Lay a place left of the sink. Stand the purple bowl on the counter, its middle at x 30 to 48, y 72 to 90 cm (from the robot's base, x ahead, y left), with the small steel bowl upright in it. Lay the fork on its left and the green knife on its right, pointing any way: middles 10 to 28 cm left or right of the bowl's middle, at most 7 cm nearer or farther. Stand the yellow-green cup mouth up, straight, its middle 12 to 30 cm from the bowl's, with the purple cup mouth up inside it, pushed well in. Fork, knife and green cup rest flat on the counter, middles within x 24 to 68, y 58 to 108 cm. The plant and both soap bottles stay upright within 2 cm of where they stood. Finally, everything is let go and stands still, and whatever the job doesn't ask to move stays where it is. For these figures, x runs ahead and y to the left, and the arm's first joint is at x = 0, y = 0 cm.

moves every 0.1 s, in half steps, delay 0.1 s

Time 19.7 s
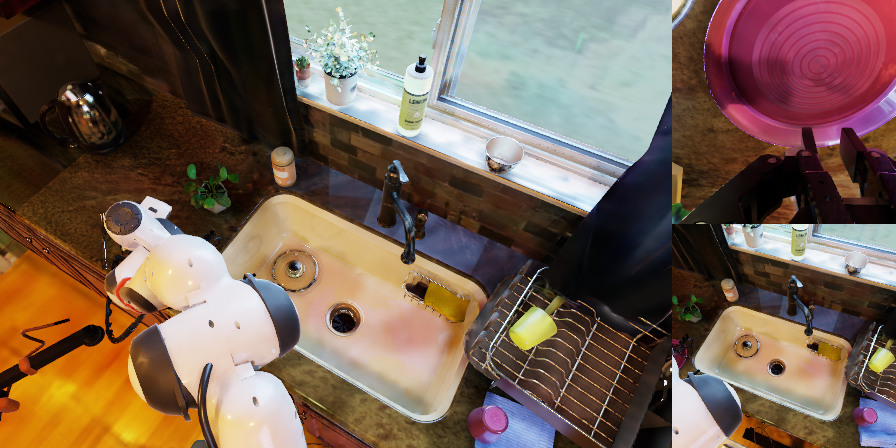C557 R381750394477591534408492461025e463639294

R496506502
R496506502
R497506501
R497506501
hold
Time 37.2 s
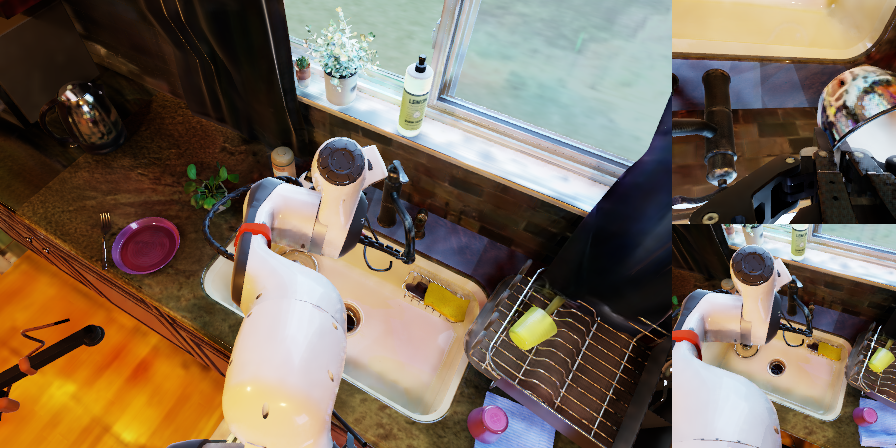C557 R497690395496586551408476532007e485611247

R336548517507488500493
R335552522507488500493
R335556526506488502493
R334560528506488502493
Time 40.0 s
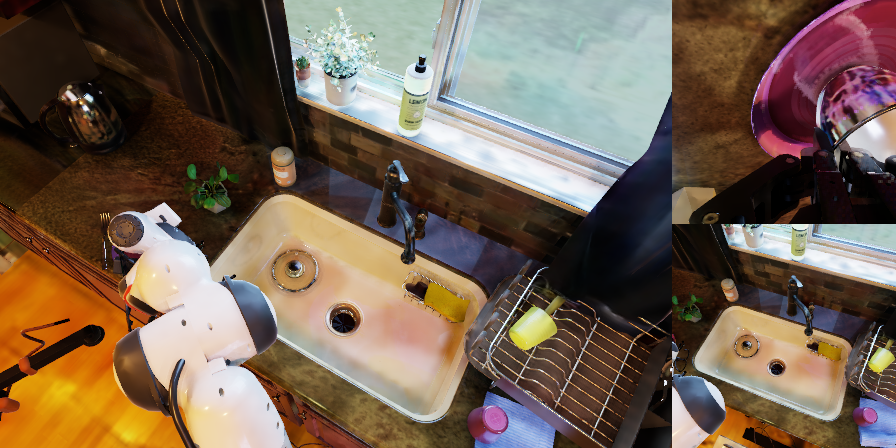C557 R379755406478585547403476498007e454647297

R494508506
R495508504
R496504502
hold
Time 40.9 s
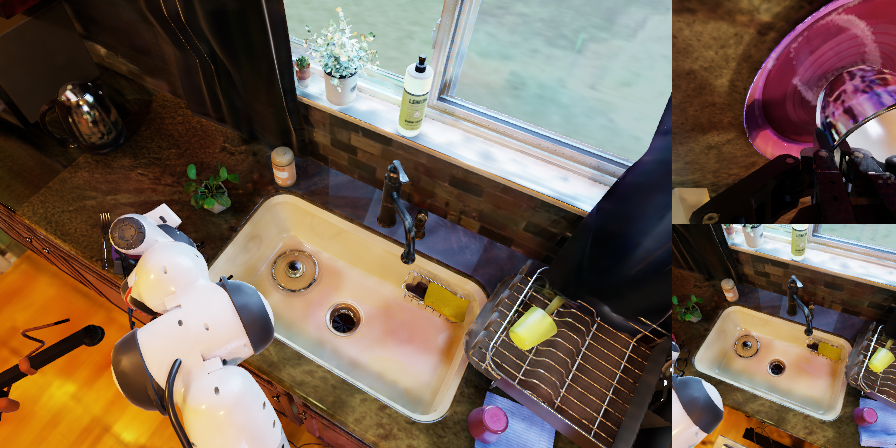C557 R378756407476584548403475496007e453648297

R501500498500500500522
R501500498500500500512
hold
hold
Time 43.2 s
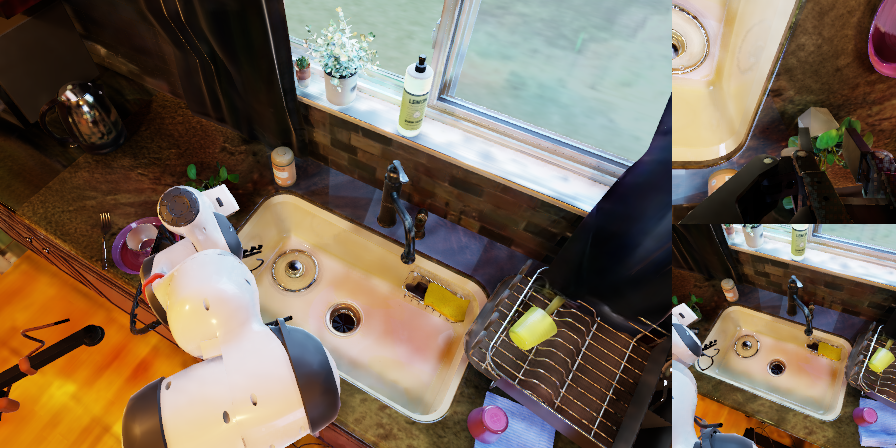C557 R429721393485588546405474519030e477617266

R673446388487510491500
R672452386486510493500
R671456385486512493500
R669460383487510494500
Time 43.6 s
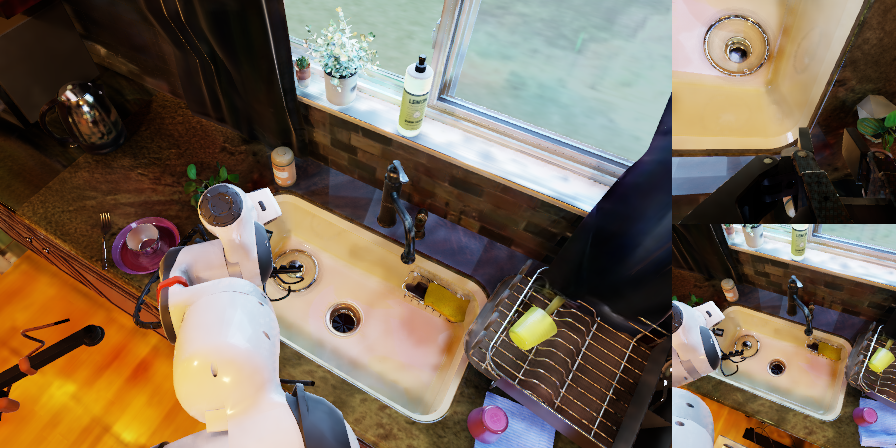C557 R455713382491590542407477529030e481612248

R666464384487510494500
R665466383486510496500
R662466384486510496500
R659466389488510497500
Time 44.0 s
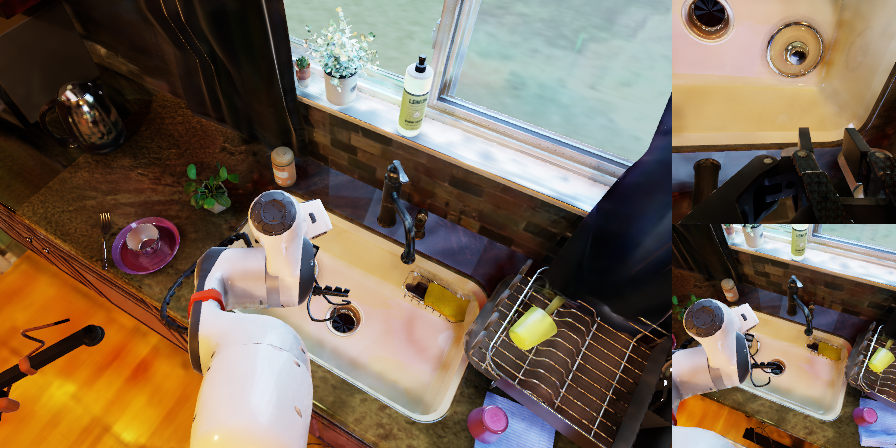C557 R482708369497593538410481539030e484611233

R660468394488510497500
R663472401488510497500
R667476408486510496500
R671482421486510496500
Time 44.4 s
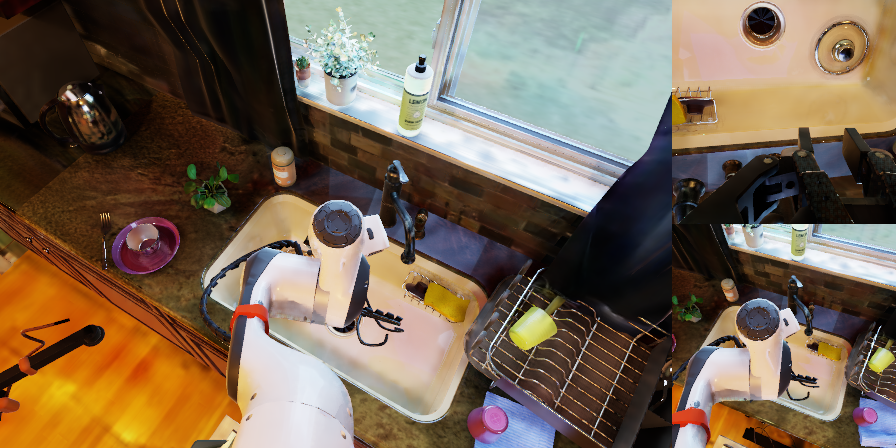C557 R508703356500594534415482549030e486612222

R672488431484510495500
R676490445484510495500
R679492459484510495500
R684498474483510494500
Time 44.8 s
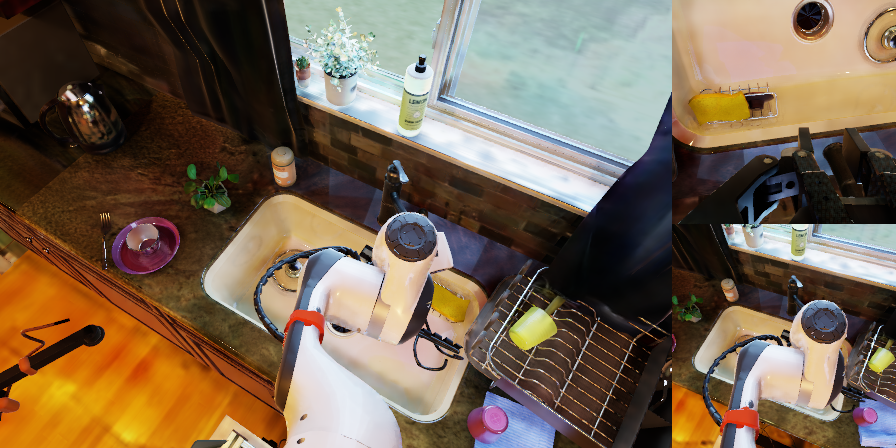C557 R532702348503595530419484557030e488612220

R688506486480510494500
R691516500480510494500
R693522511479510496500
R693528523479510496500
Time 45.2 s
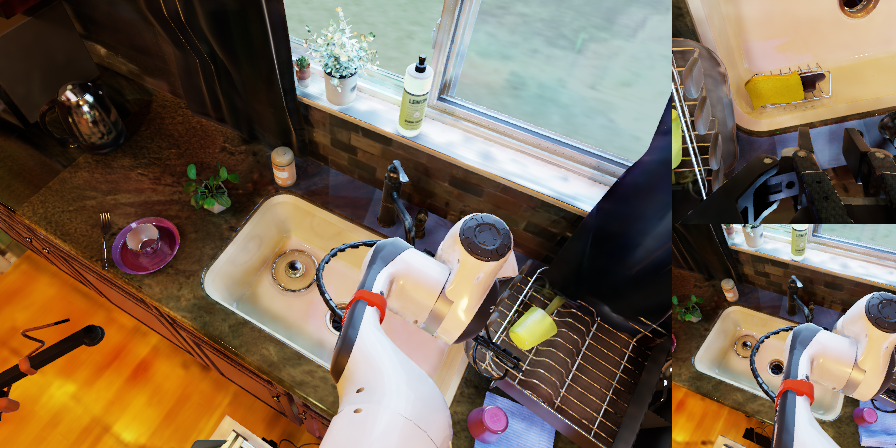C557 R559703344507596526425488565030e492612230

R690532535479510499500
R686538547479510499500
R686544555481510500500
R682558561481508500500
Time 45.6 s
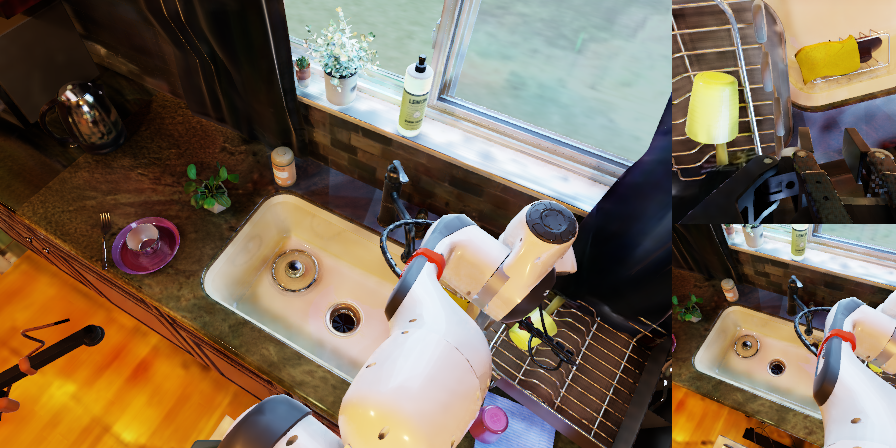C557 R590707347512598518432494574030e500615253

R679570566483506501500
R663588565486502503500
R649600564488498504500
R613594554491496503500
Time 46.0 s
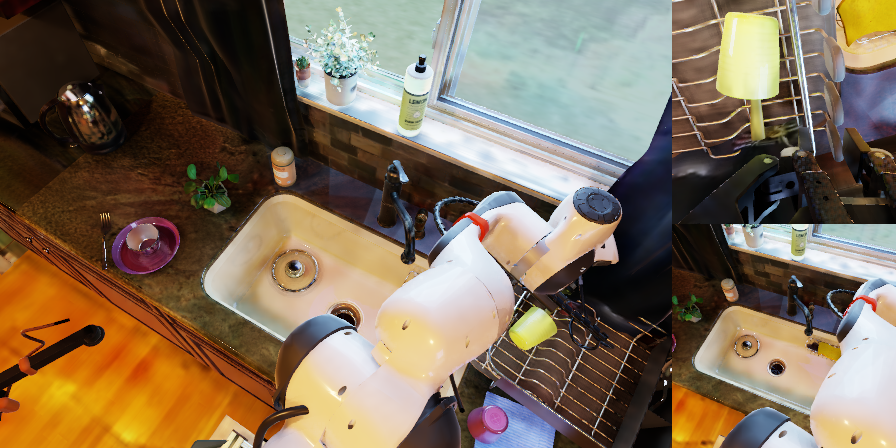C557 R615717354514598512438499578030e510626275

R582580546494492506500
R545550534496492507500
R520522525499492509500
R504504519500492507500
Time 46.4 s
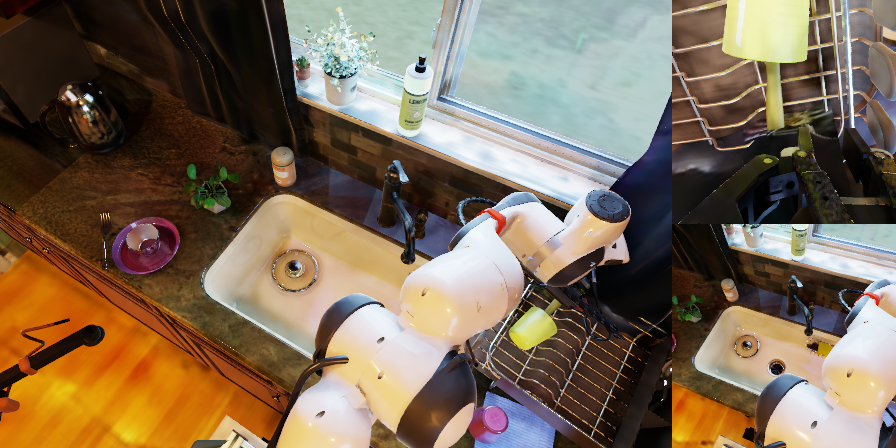C557 R626728358516598509438503579030e518637285

R496498514502492508500
R492500509502492508500
R491504506501492510500
R495504504500494507500
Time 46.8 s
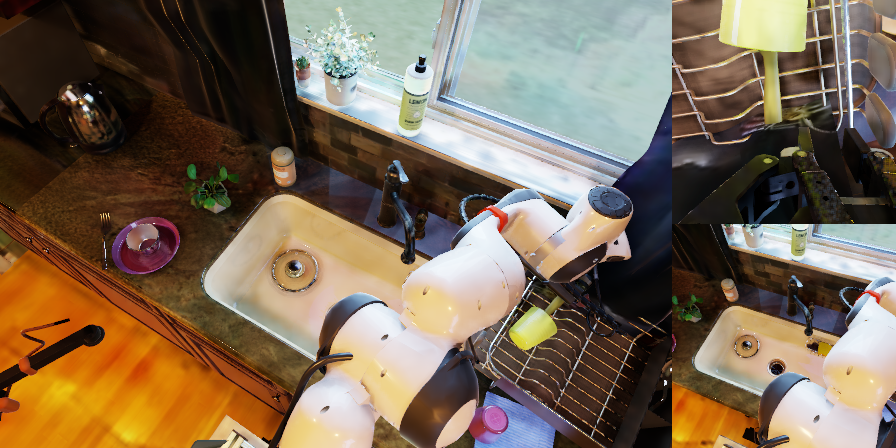C557 R626727359514599509437501578030e519638286

R498504503499496504500
R501504503
R499504504
hold
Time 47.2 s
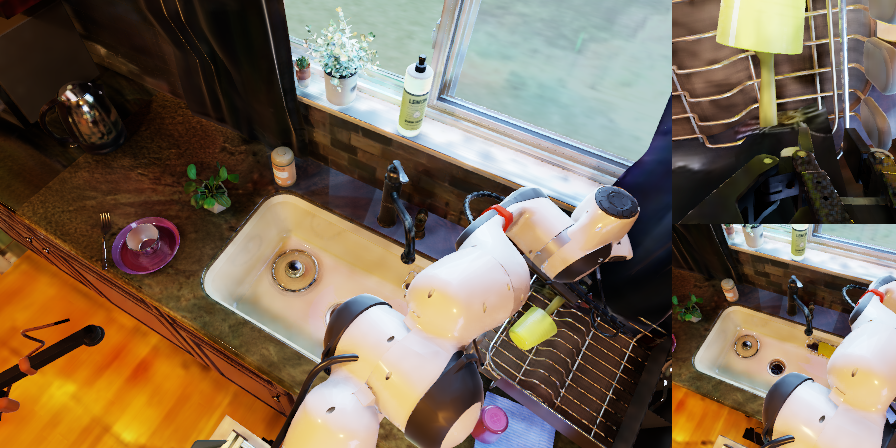C557 R626727359512599510435500576030e521639286

hold
hold
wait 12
R511514483
R522530469501500498500
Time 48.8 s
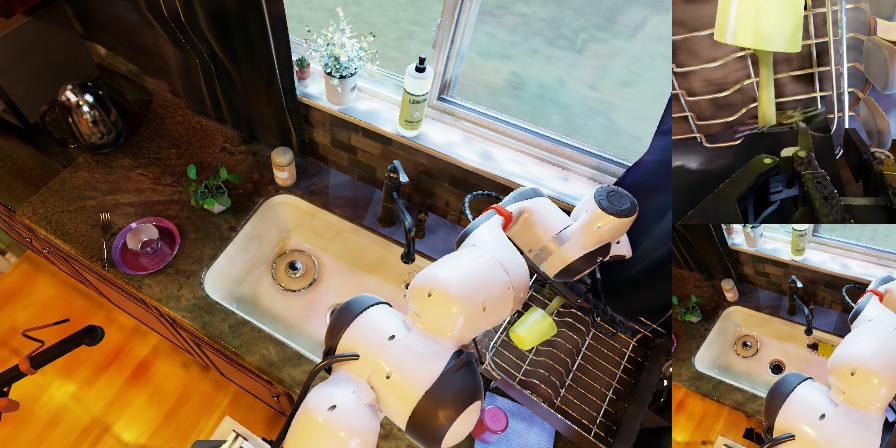C557 R626728360512599510435500576030e521639286

R538558453
R552582443504500498500
R550594456505500496500
R542596472503498495500
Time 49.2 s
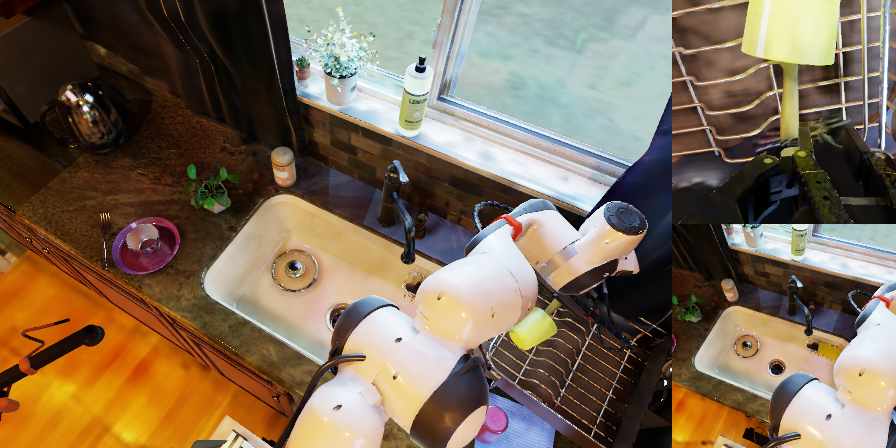C557 R631736351511599509437500578030e524641286

R528586494503496495500
R517576511503496495500
R512562518505496496500
R513554516505496496500
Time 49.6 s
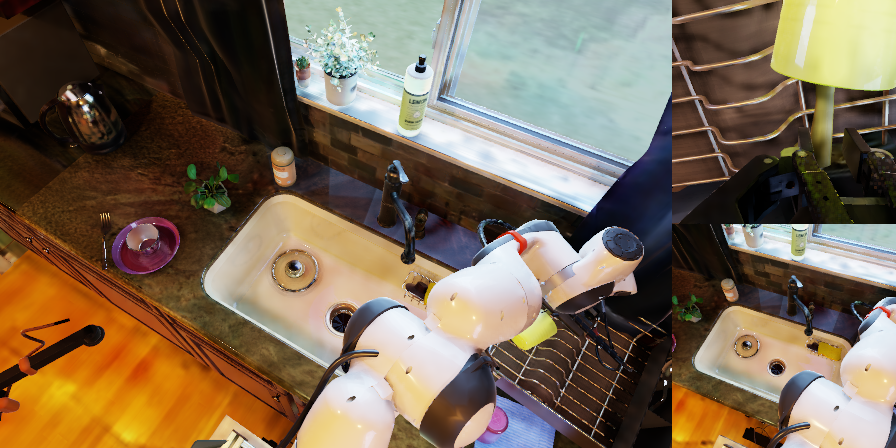C557 R634747350511599509437500578030e527645287

R515546514505496496500
R517544514503496495500
R517532514503496495500
R517520514504496493500
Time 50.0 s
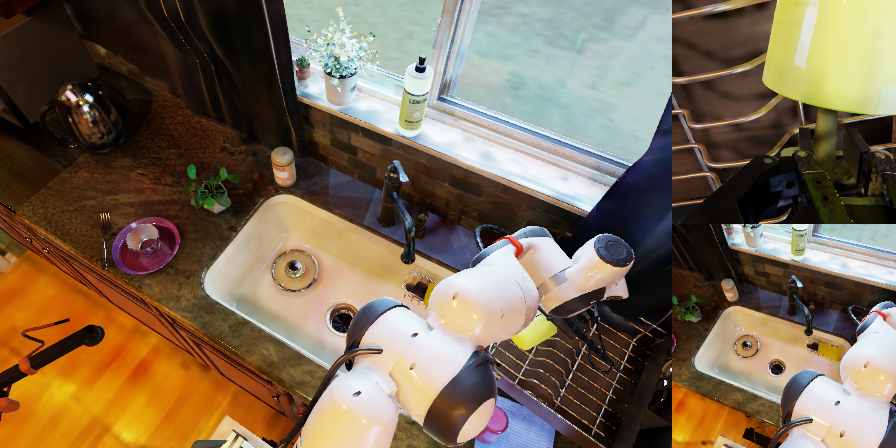C557 R634753350511599509437500578030e528648289

R517512514506496494500
R516506513505496496500
R514506512505496496500
R512506510505496496500
